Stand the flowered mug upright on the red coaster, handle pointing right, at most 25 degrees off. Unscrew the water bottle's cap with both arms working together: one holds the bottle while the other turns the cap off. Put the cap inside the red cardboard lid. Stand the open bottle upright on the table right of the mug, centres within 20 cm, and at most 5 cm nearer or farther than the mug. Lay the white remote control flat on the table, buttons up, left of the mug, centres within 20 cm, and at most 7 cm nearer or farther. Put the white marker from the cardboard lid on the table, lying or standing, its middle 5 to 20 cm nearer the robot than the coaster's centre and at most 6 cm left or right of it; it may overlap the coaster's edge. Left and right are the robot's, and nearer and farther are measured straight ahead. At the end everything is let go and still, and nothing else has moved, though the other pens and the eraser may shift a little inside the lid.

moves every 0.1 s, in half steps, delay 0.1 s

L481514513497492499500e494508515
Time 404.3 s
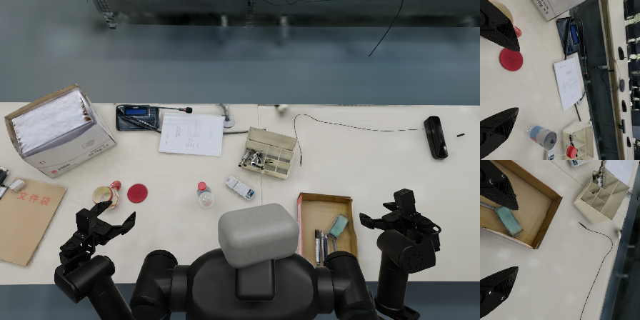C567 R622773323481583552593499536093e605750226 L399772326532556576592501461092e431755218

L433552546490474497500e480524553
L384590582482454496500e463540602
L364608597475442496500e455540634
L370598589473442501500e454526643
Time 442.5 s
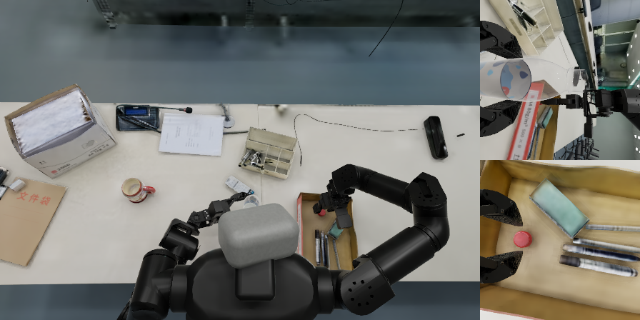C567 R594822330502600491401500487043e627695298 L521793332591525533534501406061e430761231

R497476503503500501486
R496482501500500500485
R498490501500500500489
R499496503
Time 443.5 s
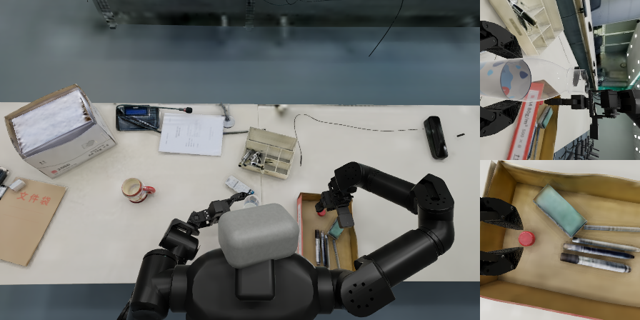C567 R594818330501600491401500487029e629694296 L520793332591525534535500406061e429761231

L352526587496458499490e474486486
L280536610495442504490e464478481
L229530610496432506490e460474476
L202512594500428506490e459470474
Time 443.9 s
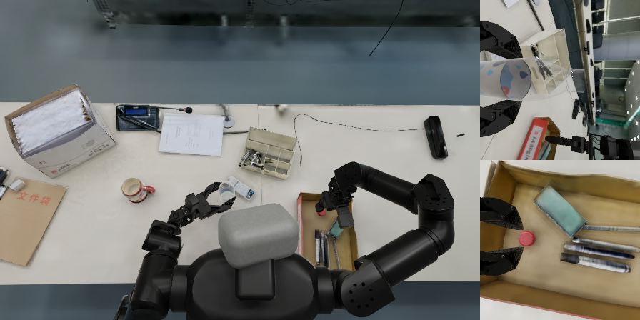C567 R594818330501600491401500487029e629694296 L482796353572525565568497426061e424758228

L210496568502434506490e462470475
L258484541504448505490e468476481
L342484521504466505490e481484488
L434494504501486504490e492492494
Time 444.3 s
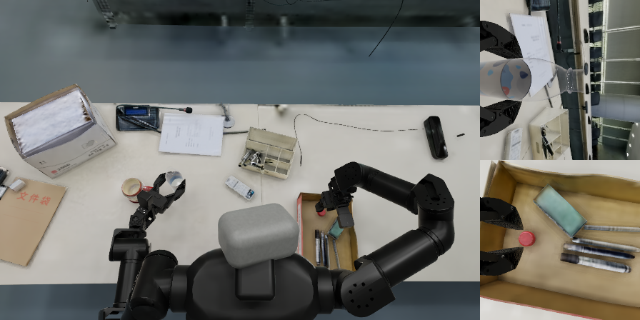C567 R594818330501600491401500487029e629694296 L435794363542525587590500457061e418754224

L483500500
L496502499
L496500499
L496500499
L496500499
hold
L497510499
L498520501
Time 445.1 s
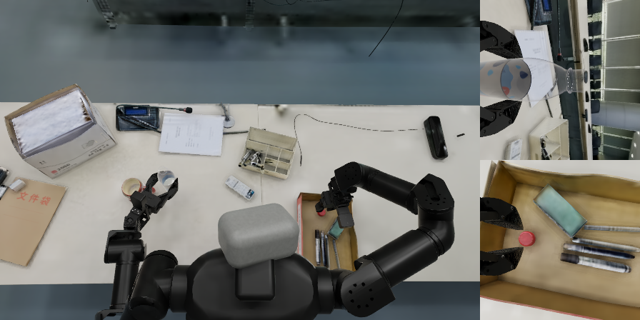C567 R594818330501600491401500487029e629694296 L432794363541525588591501458061e418753224

L502528499
L504528501
L503524501
L503518501
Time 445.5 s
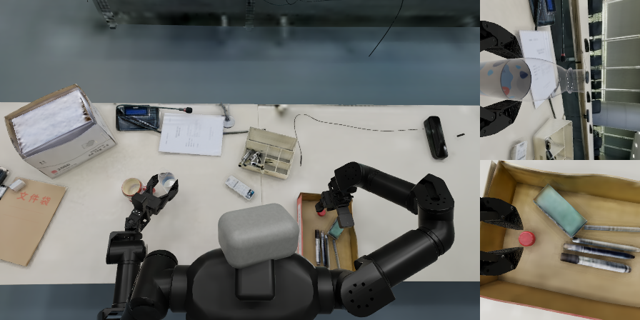C567 R594818330501600491401500487029e629694296 L432799363541525588591501458061e418754225

L503514501
L504508501499500498532
L504504501499500498532
L504500501500500500528
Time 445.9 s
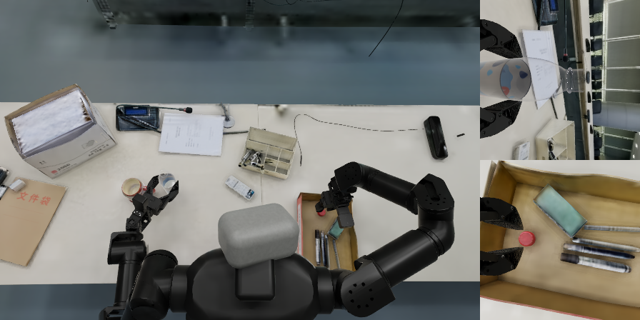C567 R594818330501600491401500487029e629694296 L432801363541525588591501458078e419755226

L504502501500500500513
L504502499
hold
hold
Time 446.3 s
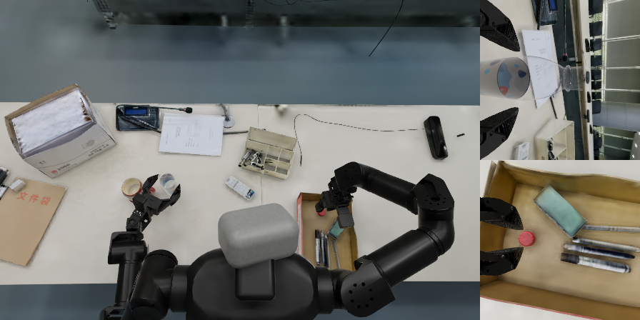C567 R594818330501600491401500487029e629694296 L432801363541525588591501458092e419754225

hold
L497494491
L492488482
L486484477
L486484477
L486482477
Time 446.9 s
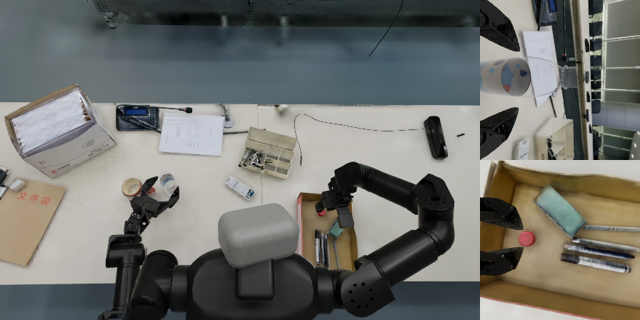C567 R594818330501600491401500487029e629694296 L431798359541525588591500458092e419753222

L487482479
L486484477
L488484477
L488482477
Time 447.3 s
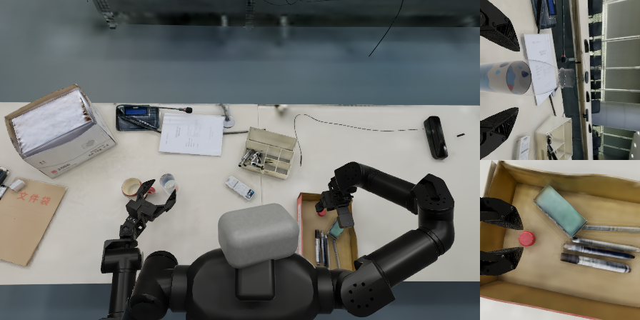C567 R594818330501600491401500487029e629694296 L429795355541525588591500458092e418750218

L488480477
L486482477
L487484479
L488482479500500500471
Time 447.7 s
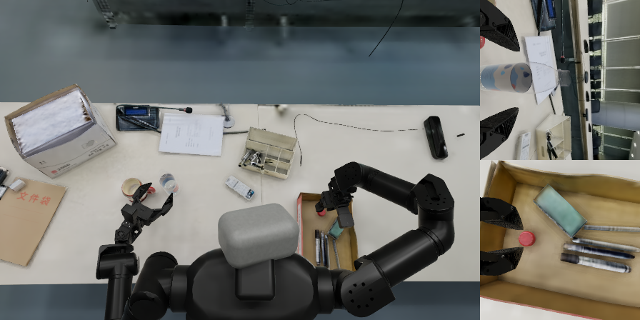C567 R594818330501600491401500487029e629694296 L426792350541525588591500458092e418746214

L488482477500500500471
L490488484500500500476
L494494496500500500490
hold
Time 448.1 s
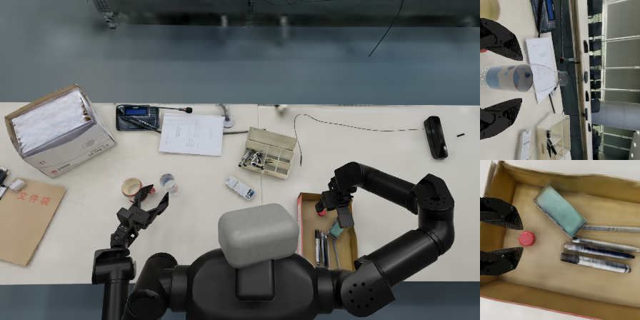C567 R594818330501600491401500487029e629694296 L425790347541525588591500458063e418744211

hold
hold
L509520482501504502500e509502495
L535570441498512507500e531504485
L565616401492520507500e547506476
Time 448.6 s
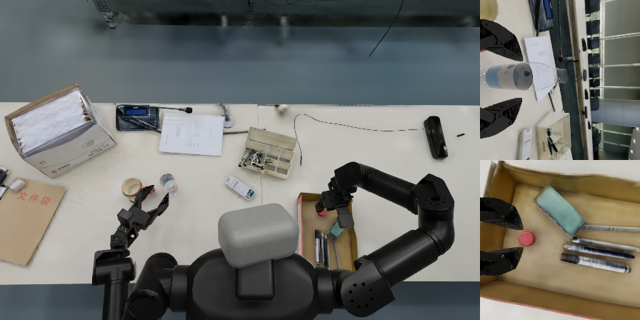C567 R594818330501600491401500487029e629694296 L428794343544526586588504453063e420745210

L566602408491518503500e540504480
L533548455496506499500e520500489
L507512489
hold
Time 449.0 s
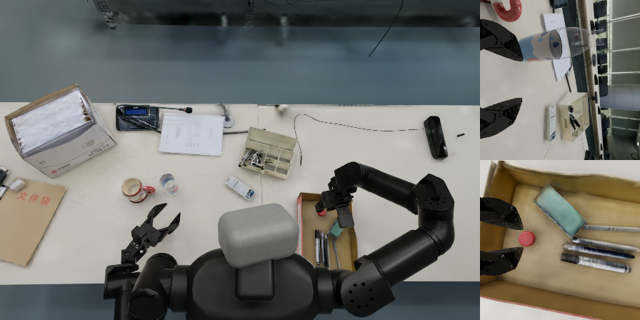C567 R594818330501600491401500487029e629694296 L436806332550529581584503447063e425745208

L499504498
hold
L509504501500504500500e499502503
L533506510500510500500e501512515
L569510523502520499500e503526528
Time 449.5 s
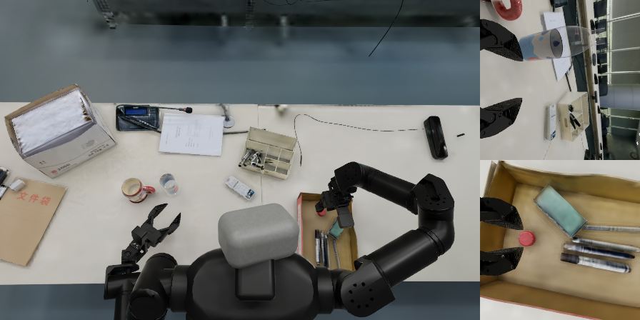C567 R594818330501600491401500487029e629694296 L439807332553530580583503444063e425747210

L602512533504530499500e506540547
L628514539504538499500e507548563
L648512542504544501500e508552578
L662506541506552504500e510552592
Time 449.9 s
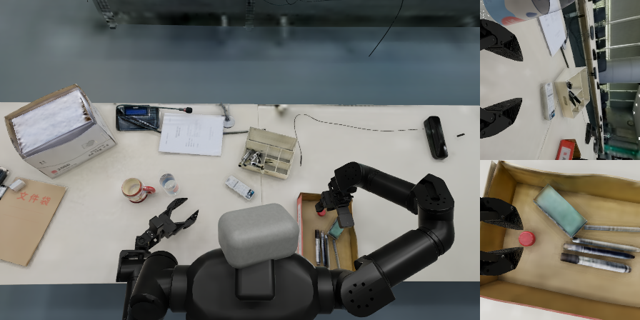C567 R594818330501600491401500487029e629694296 L464811338572528564565505424063e427755222

L667504536507558508500e513550605
L661500531509562514500e513544616
L648502525512564521500e513534624
L627502520512564528500e513524629
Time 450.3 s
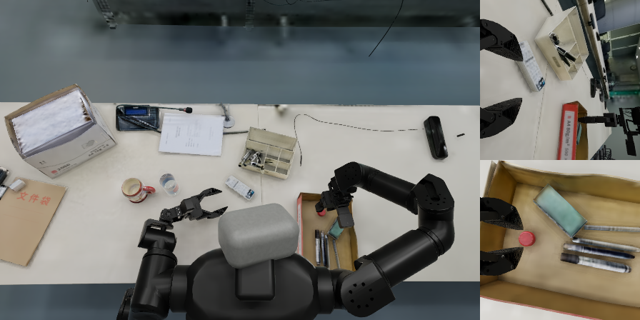C567 R594818330501600491401500487029e629694296 L496813343589535529525514404063e429763243

L603508517512562534500e513512629
L575510521514558540500e513500629
L547510526515552543500e511488623
L519510531516548547500e510480615
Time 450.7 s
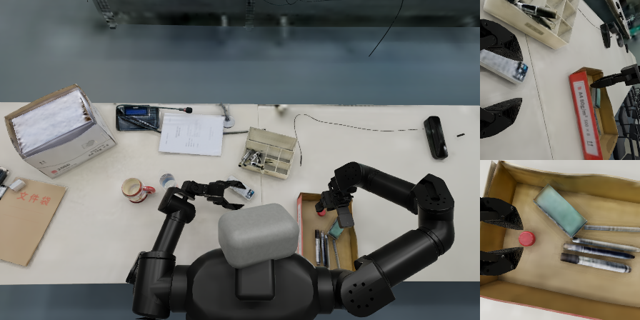C567 R594818330501600491401500487029e629694296 L512816346581559495478522405063e432764268

L497508539514540548500e509472607
L480502545513532544500e508468592
L471498546512526540500e506468578
L468496543512518534500e504470562
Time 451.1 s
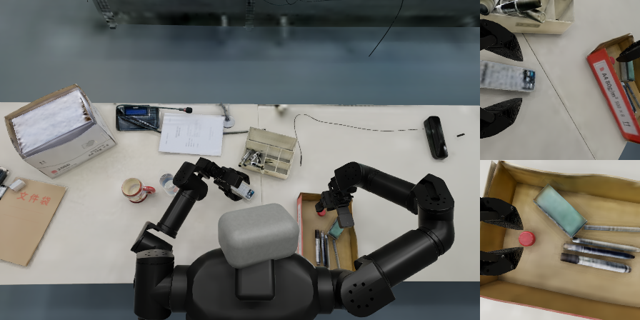C567 R594818330501600491401500487029e629694296 L509817353555582484449518416063e433760286

L472494535509512526500e502478544
L482496521506506517500e503486527
L493498511503502508500e502494512
hold
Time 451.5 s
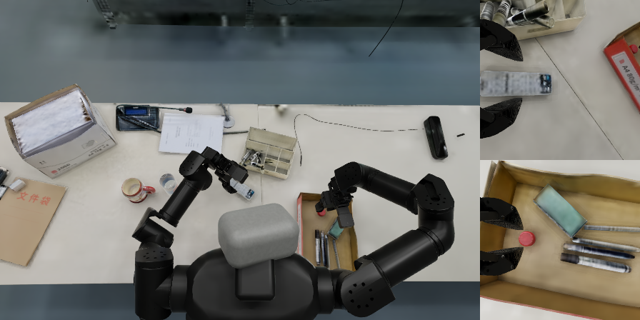C567 R594818330501600491401500487029e629694296 L506816358543589486442515420063e434756293

hold
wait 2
L496510495
L496518489500498500500
L496528489
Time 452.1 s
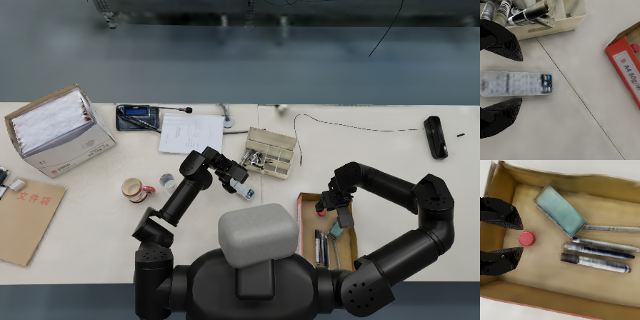C567 R594818330501600491401500487029e629694296 L505818358543589486442515420063e434756293

L498530494e489494504
L497532499e488492508
L494530500
L497526499
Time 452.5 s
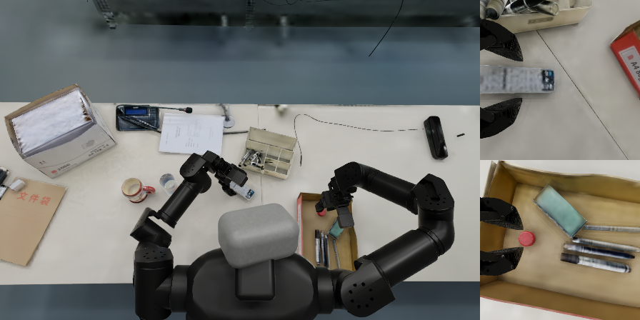C567 R594818330501600491401500487029e629694296 L505824357543589486443515419063e433756293

L499520498
L502514499
L502506499500500500460
L502502499500500500460
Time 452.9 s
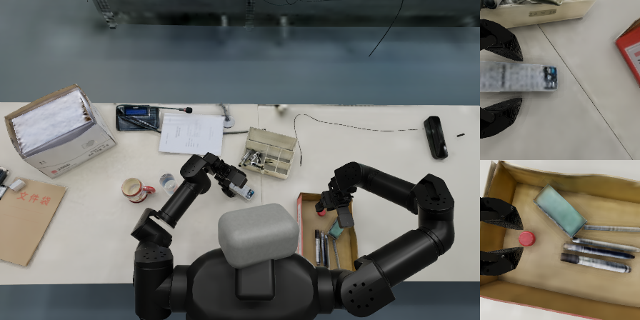C567 R594818330501600491401500487029e629694296 L505827357543589486443515419055e433756293

L503500501500500500460
L501500502500500500460
L500500500500500500460
L500500500500500500460
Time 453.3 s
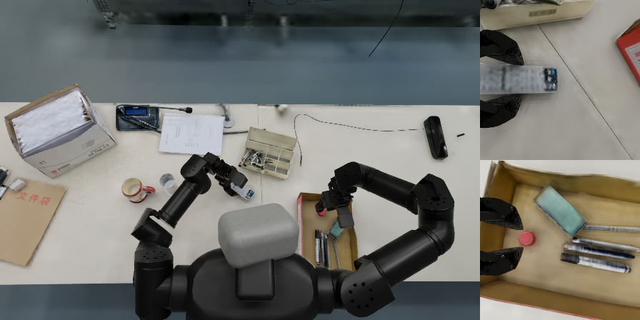C567 R594818330501600491401500487029e629694296 L505827357543589486443515419048e433756293

L499488498
L499476496
L499468498
L497468499
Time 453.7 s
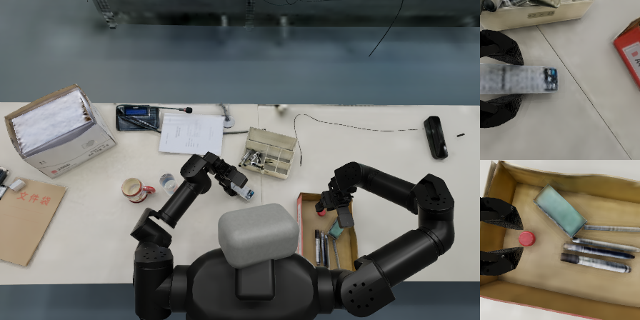C567 R594818330501600491401500487029e629694296 L505823356542590486442514419048e432756293

L497470499e480492503
L497470497e478490503
L496482499
L500492500
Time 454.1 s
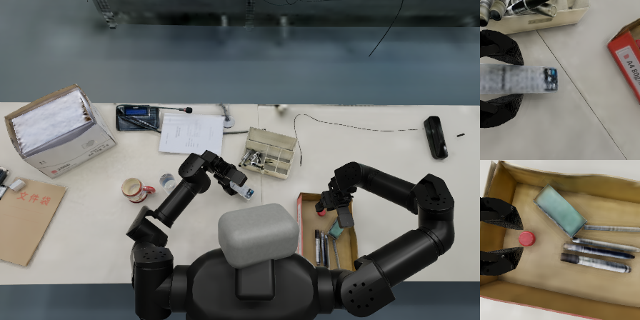C567 R594818330501600491401500487029e629694296 L504818356543589486443514419048e429755293

hold
hold
L487492513501496497490e491498499
L454478543507482496490e469494490
L401454587516464492490e438486479
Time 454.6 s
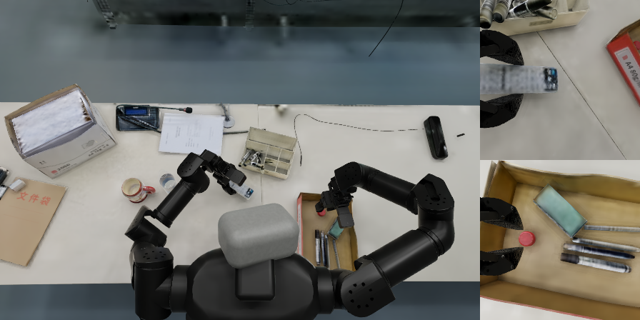C567 R594818330501600491401500487029e629694296 L501817359545589490447517417048e425753292

L347424620526450489490e412474467
L302388638535442490490e395462460
L272350636543440496490e389448454
L263316622549444500490e392434450
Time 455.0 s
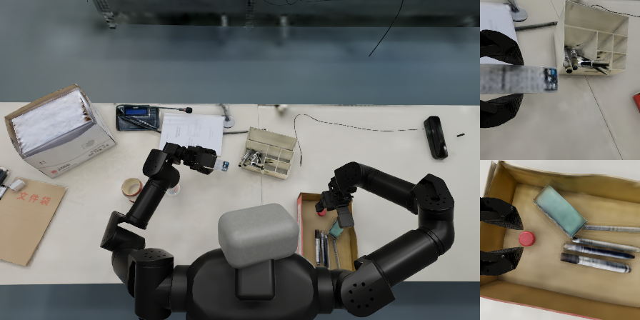C567 R594818330501600491401500487029e629694296 L464795385547583529484540410048e408746285

L276290598553452505490e401424452
L305280571552462510490e415422455
L352292544546472510490e432426462
L398332524535480509490e452438472
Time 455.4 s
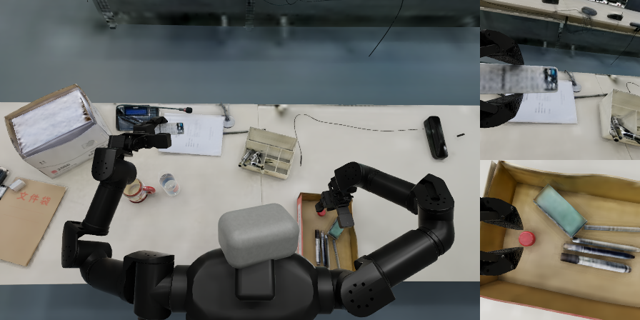C567 R594818330501600491401500487029e629694296 L425753402531567567506569428048e391733277

L444396511522490507490e473462482
L480458503510496503490e489486493
L496492499
hold
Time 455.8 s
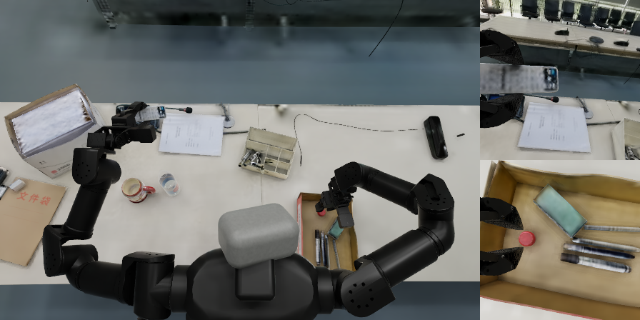C567 R594818330501600491401500487029e629694296 L418740403525561575507576435048e386727274

hold
hold
L483516500496494495490e502506495
L436568492487476479490e506522481
L373642470472450463490e514542459
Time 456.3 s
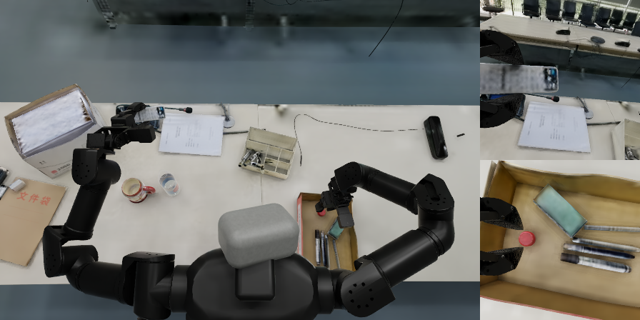C567 R594818330501600491401500487029e629694296 L414744403524562574516573434048e387730271

L320712426458430453490e521556438
L296758367451418449490e525556419
L371664403469448471490e515532446
L379664364468446475490e515526440
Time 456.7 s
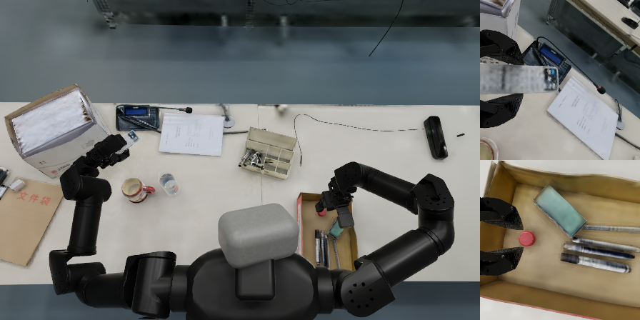C567 R594818330501600491401500487029e629694296 L380786384512577563565542437048e391738260

L362688307462430469490e520526423
L400650344468450479490e517518444
L434600370476464487490e512510456
L447568396484470491490e509504465
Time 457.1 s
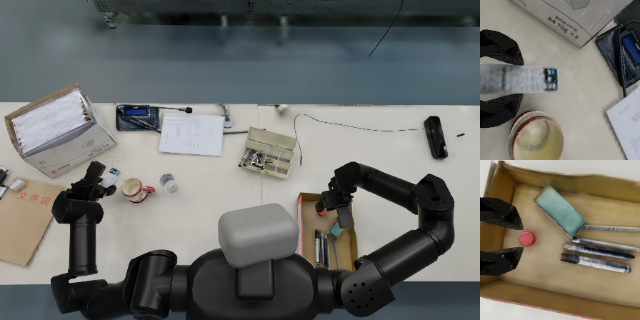C567 R594818330501600491401500487029e629694296 L361812356504587550589520459048e393741250

L467554423487480494490e507504477
L494510483
hold
hold
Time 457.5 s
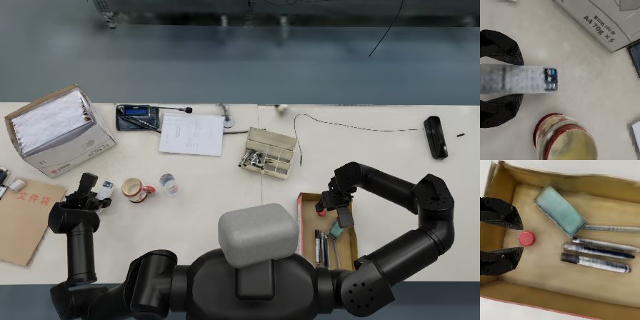C567 R594818330501600491401500487029e629694296 L356819346502589545593515466048e394742246

hold
L500510500
L500518500
L502528499
L504532499
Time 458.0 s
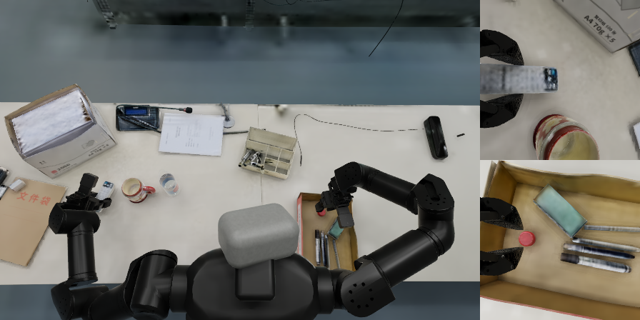C567 R594818330501600491401500487029e629694296 L356822346502589545593515466048e395743247

L501528497
L501522497
L499518498
L502512499499500498518
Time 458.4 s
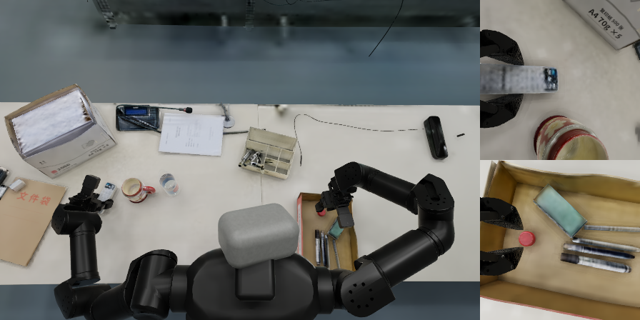C567 R594818330501600491401500487029e629694296 L356826346502589545593515466048e396744248

L501508497499500498518
L502502499500502500516
L501502497498500501507
L501504497
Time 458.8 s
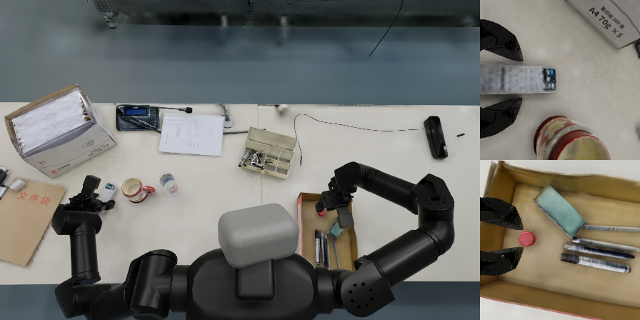C567 R594818330501600491401500487029e629694296 L356826346502589545593515466064e396744248

hold
hold
hold
L500488500
L500476500
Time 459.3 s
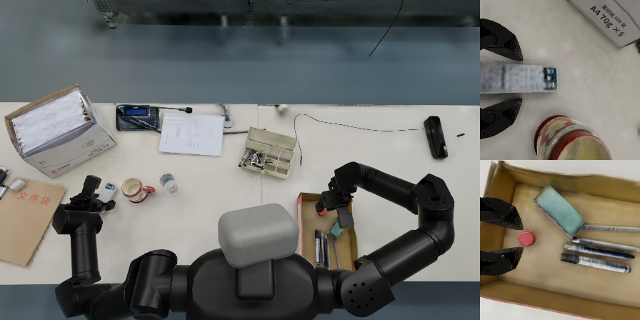C567 R594818330501600491401500487029e629694296 L357826346503590544593514466064e395744248

L498468501
L498468501
L500470500
L500470500
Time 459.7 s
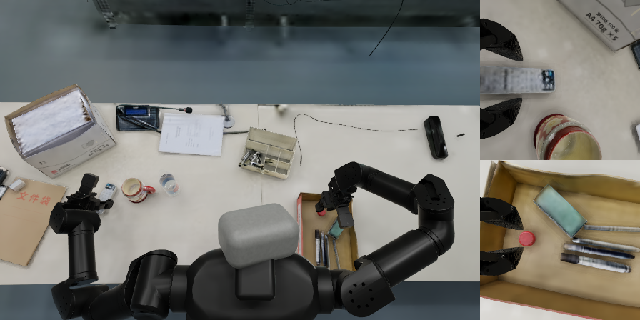C567 R594818330501600491401500487029e629694296 L356820346502589545593515466064e394742247

L500470500
L500482500
L500492500
hold
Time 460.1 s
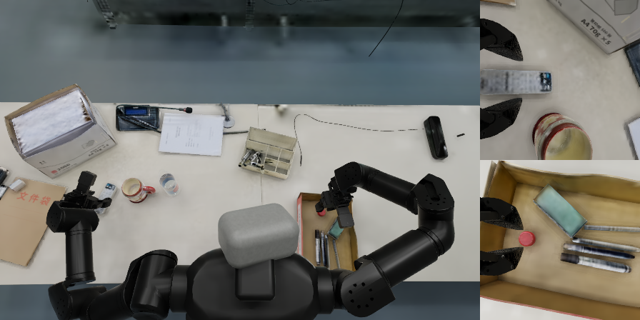C567 R594818330501600491401500487029e629694295 L356817346502589545593515466064e393741246

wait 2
R496504482498504501500e507504489
R486510435496510501500e521512463
R471514379492518501500e536522433
R459508345485522501500e539526417
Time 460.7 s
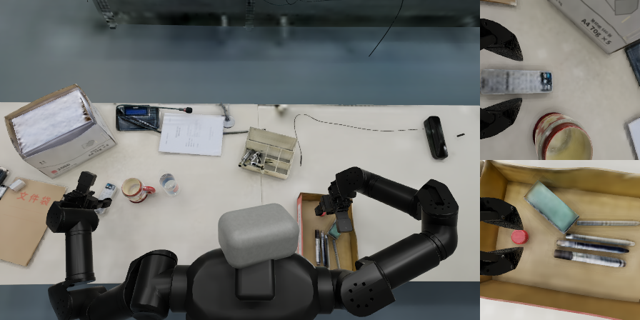C567 R592819319501599490400501495029e632695289 L356816346502589545593515466064e393741246

R457496356484520501500e532520421
R469490403490514501500e519512445
R484494459496506501500e508504474
R494498487
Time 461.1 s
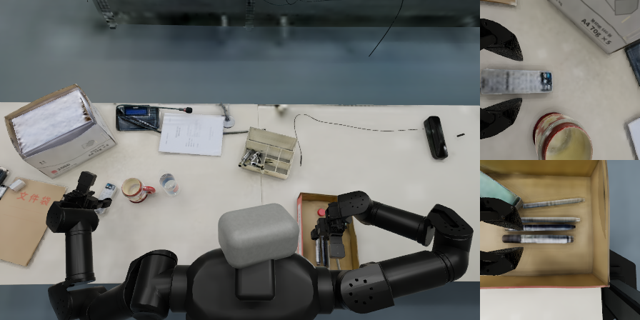C567 R586818299500598483400500505029e637698278 L356816346502589545593515466064e393741246

hold
hold
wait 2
R500510500
R499518503
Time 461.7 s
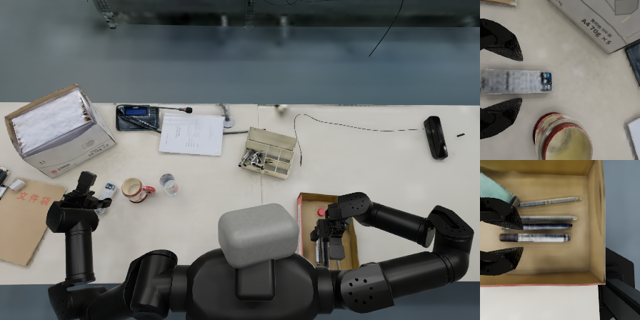C567 R585819299499598483400500505029e637699278 L356816346502589545593515466064e393741246

R501526502
R502530499
R503526497
R503518497
